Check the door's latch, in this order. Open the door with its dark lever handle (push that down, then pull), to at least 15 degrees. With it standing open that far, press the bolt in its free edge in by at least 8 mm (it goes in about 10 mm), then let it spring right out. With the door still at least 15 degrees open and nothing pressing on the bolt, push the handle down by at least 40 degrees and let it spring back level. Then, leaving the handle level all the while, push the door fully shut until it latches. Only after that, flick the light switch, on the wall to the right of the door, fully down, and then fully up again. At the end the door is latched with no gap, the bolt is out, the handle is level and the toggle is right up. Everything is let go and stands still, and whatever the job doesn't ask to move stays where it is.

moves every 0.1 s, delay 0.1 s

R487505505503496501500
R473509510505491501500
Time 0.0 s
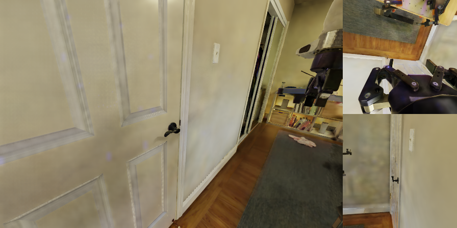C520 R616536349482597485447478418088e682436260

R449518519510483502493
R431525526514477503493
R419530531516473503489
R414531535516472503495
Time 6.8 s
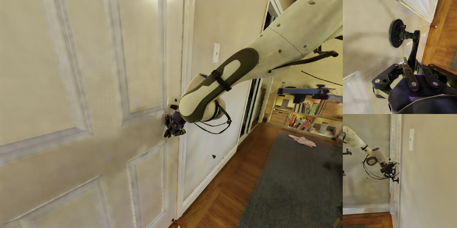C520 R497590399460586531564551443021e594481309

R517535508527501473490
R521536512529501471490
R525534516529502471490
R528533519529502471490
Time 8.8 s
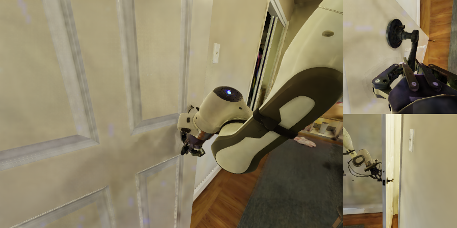C520 R519594371475585547554552434022e591468280

R528485448487507513490
R526486453490506511490
R523489458493506507490
R520491463496505504490
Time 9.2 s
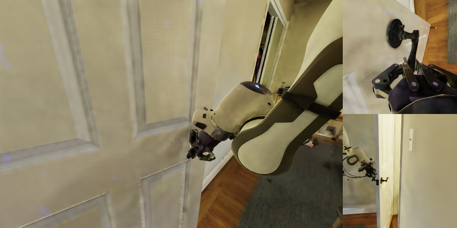C520 R524591360466585540543551426022e599458285

R516492472497504503490
R512493479498503502490
R509493485
R507493489
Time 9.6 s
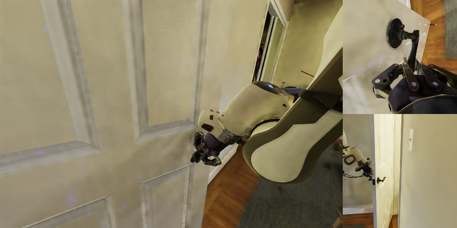C520 R527591354466586538540550423022e601456283

R506492491
R506492491
R506492492
R505493494
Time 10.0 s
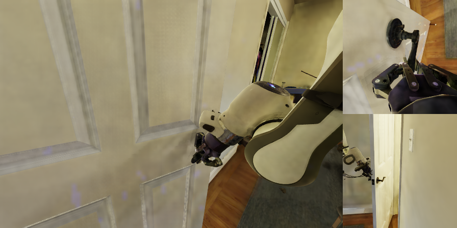C520 R528590352466586538539550422022e602455282

R503493498
R501494501
R500495504
R499496506
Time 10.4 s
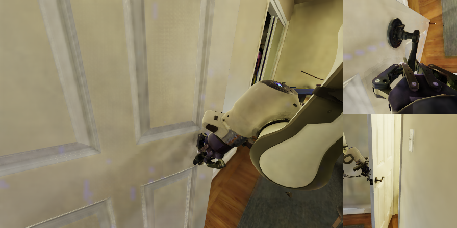C520 R529590350466586538538549422022e603454281

R499496506
R499497506
R499498506
R499499505
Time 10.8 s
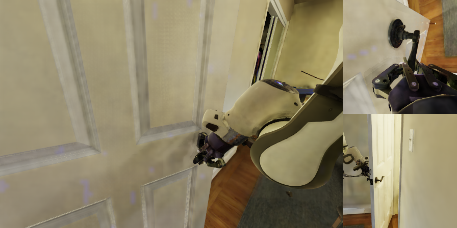C520 R529589351465586538538550422021e603454281

R499499505
R499500504
R499501503
R499501503
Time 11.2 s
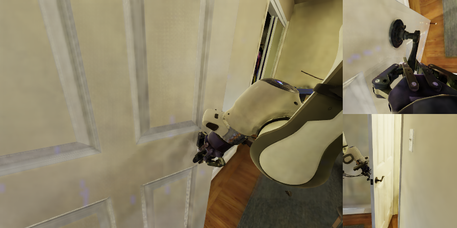C520 R529588351465586538538550422021e603453281

R499500502500500500523
R500500500500500500523
R505489495500499501523
R510481486498498501515
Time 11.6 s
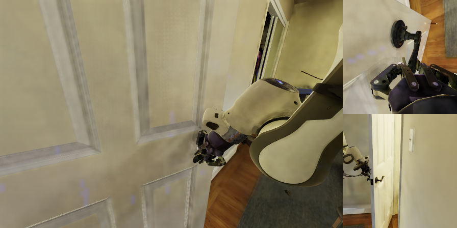C520 R529587353465585539537551423038e605452281

R522472480496498502500
R535465476494497502500
R555470493495497503483
R571478510495497503482
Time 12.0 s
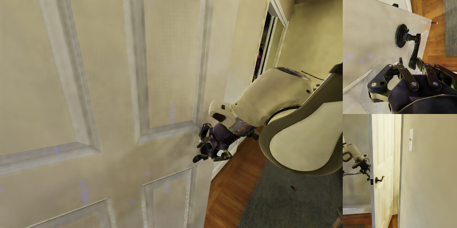C520 R534579352462584537537551423042e613447284

R583489525496497503471
R587495532497498503482
R572505536496499504479
R555514538495499504490
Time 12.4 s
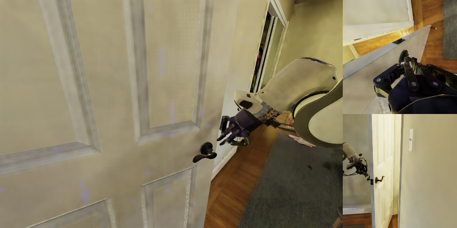C520 R557575365458583536539552425013e629441296

R523526537495500504488
R495536536494500504500
R473540529494500504500
R464542524494499504500
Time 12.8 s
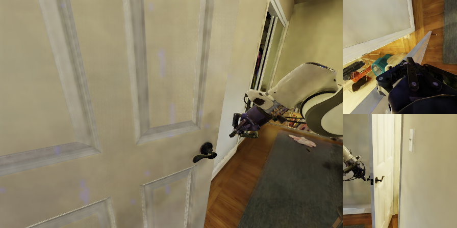C520 R568578379456583535539553425001e636444308

R469535514494500504500
R477526504495501503500
R484518498495501503499
R487513493495501502499
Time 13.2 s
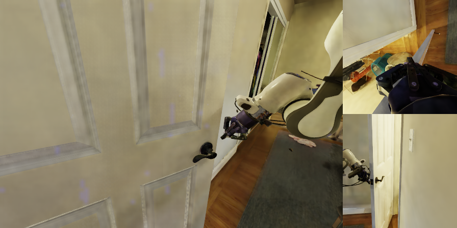C520 R563585384455583534540552425001e633450316

R489511491496501502499
R491511491496502502499
R492511492496501501499
R494508494497501501499
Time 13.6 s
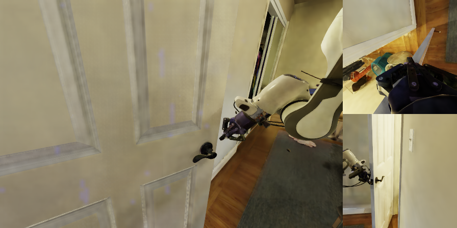C520 R561586383454583532538551423001e633451317

R496504497
R499501501
hold
R501499501
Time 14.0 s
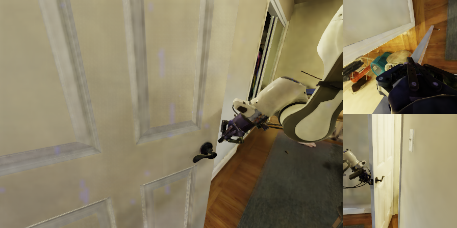C520 R560588382453583531537550422001e632452319

R502499500
R502499500
R502499500
R502499499
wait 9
R496499497
R491499495
R486499493
R483499492
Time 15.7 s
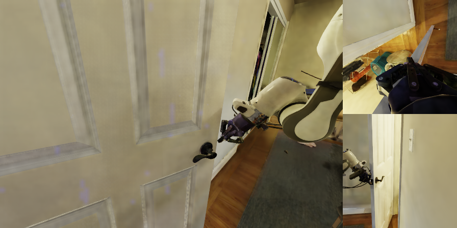C520 R558587381453583530538550422001e631452318

R482499493
R482499495
R483499495
R481499495
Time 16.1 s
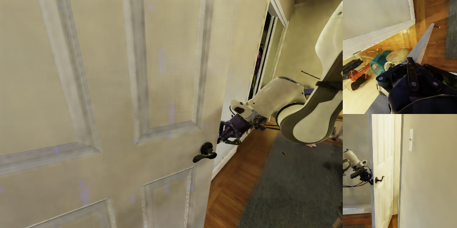C520 R554587378453583530538550422001e629452317

R484499497
R485499496
R485499496
R485499496
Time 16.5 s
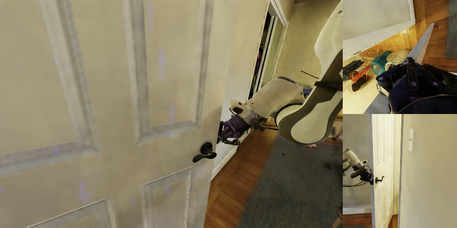C520 R554587379454583531537550422001e628452316

R485499496
R485499496
R485499496
R485499496
R495499500
R505498505
R517497509
R528495512
R533484488500500498514
R533472463
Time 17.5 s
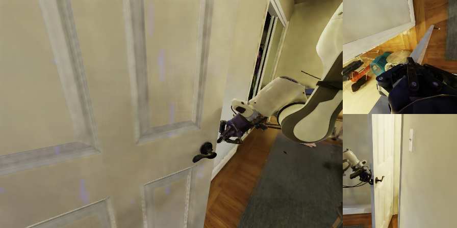C520 R560587382454583531538550422003e631450315

R516464437500501497512
R504459422501501497500
R476467427502502497513
R454478435502501497513
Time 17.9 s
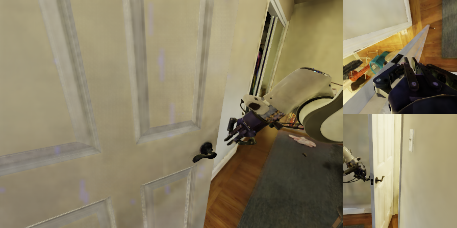C520 R560578364455583532537550422017e632443303

R439490446501501497523
R431499456501500497514
R438513476501500497516
R444525494501500497508
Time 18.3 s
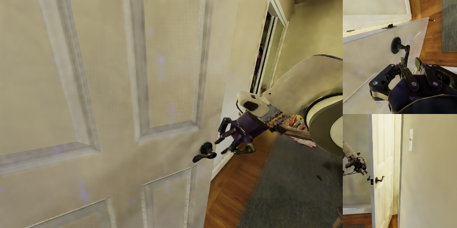C520 R541574346455583532537550422041e624441289

R459537513502501496500
R470543524502501496500
R476541525502502497500
R478536522
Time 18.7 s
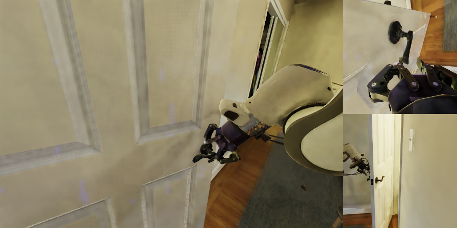C520 R533581347457584533538550422044e615446288

R482525516
R485516510
R488509506
R489505504
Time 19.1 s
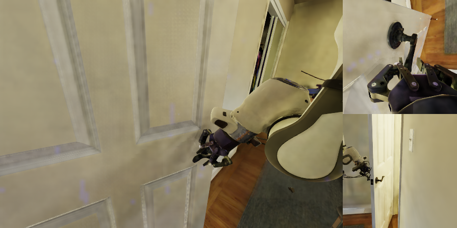C520 R531587350459585534539550423044e609451290

R491504504500501501460
R491504504500501501460
R493505503500501501460
R495505502500501500468
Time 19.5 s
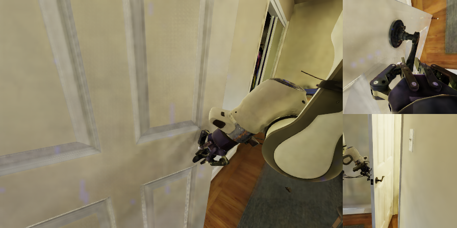C520 R529588351458584534538550423022e608452291

R498504502500501500478
R498503501500500500479
R499503500499500500479
R499503500499500500479
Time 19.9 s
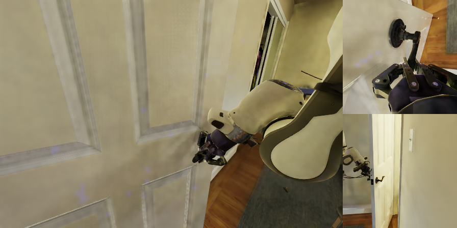C520 R528588351458584534538551423021e607452291

R499503499
R499503499
R499503499
R500503499
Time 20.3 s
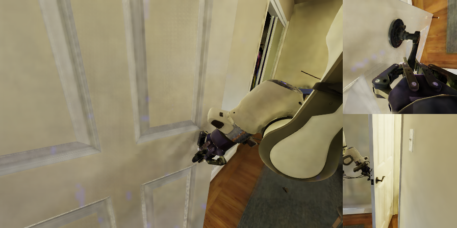C520 R528588352458584534538551423021e606453291

R503513498503497495490
R506524498506493491490
R513536500511487483490
R520545502515482477490
R528547507516479473490
R535547511516478471490
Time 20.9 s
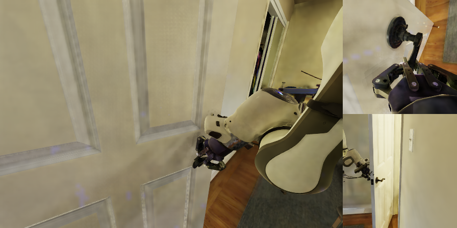C520 R529596352464585539555553436020e599458285

R536539513513481474490
R535531514510484477490
R530524511506490482490
R528519508503494486490
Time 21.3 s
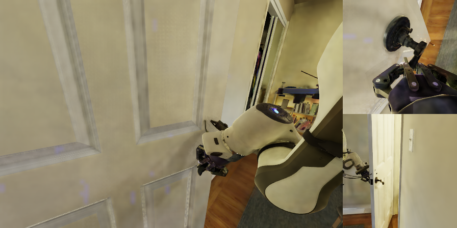C520 R532602354471585545572550453018e593465278

R527517506501497488490
R527516503499498489490
R527516502499498489490
R528516501499498489490
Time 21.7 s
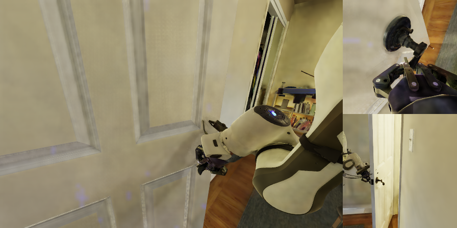C520 R532603355471584546574550454018e592465278

R527516501499498489490
R528516501499498489490
R522510498496503494490
R516505495493508499490
R507494490487515507490
R499483486482521515490
R495472485480523519490
R494465485480521520490
